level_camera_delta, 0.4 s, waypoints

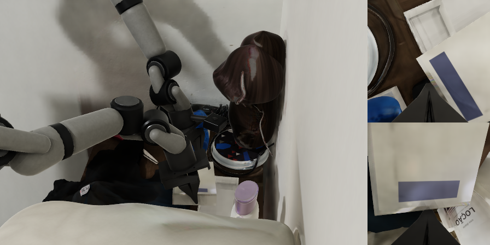R 24 822 858, 28 95 -13, 95 -26 15, 0. L 31 874 1048, 32 90 -29, -54 -9 -84, 0. Camera 934, 0 59 81, 100 0 0

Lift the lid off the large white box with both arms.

R455500516501497501500 L457501501496500500500
